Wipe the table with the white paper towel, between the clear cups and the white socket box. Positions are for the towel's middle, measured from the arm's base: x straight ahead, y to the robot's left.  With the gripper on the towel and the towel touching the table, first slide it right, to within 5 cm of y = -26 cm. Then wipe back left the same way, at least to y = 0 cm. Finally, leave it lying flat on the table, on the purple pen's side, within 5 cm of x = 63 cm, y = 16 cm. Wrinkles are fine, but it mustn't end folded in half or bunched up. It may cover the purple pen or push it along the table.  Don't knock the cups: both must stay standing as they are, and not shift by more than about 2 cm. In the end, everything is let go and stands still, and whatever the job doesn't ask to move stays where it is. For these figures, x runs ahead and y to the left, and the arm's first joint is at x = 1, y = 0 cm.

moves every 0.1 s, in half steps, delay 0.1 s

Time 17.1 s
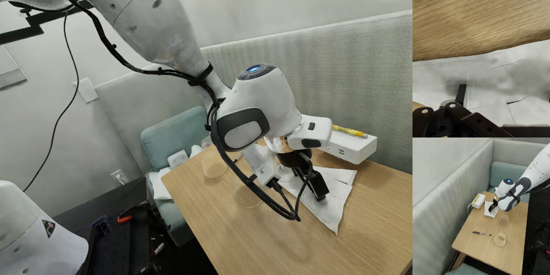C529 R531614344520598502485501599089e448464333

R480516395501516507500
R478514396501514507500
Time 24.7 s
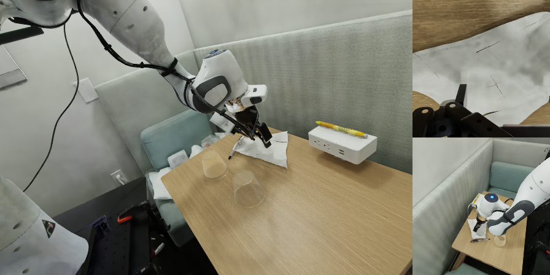C529 R513606403517598508460500592089e432461358

R461388480
R461428483
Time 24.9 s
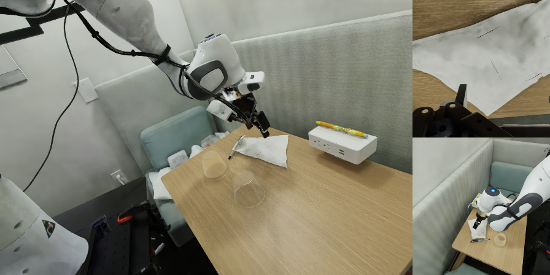C529 R513596403517598508460500592089e429455355

R467464486
R474484490
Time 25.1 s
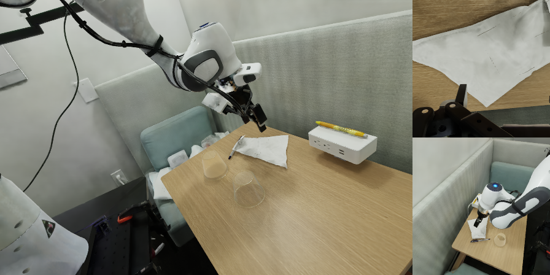C529 R511591402516598508460499592089e426451353

R482492495
R492492498
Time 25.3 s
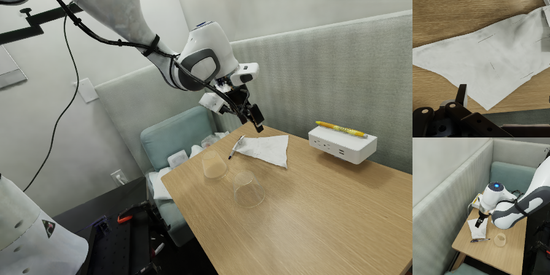C529 R509590401516599507460500592089e425449353

R499492502
R503492502
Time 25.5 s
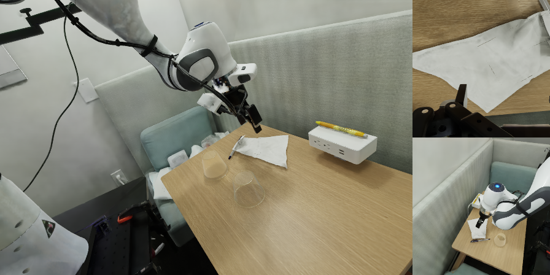C529 R508590401516599506461500592089e424449352

R505496503
R503498502
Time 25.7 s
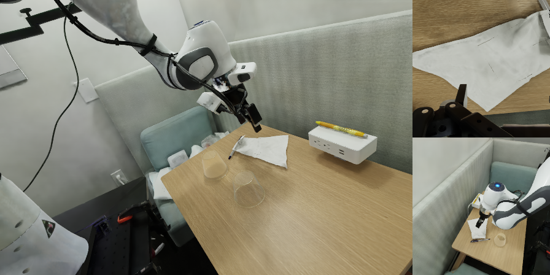C529 R508589400516599506461500592089e424448352

R503502502
R503502502
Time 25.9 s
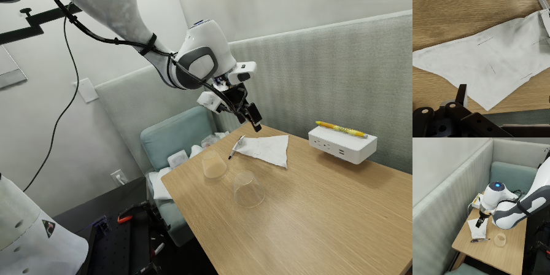C529 R508589401516599506461500592089e424448352

R503502502
R503502502
R503502502
R503502502
R503502502
R503502502
R503502502
R503502502
R502502501
R502504501
R502504501
R502504501
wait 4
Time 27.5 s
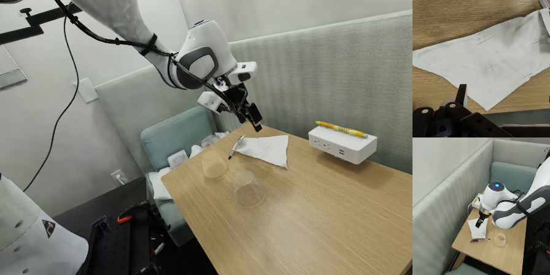C529 R508589401516599506461500592088e424448352

hold
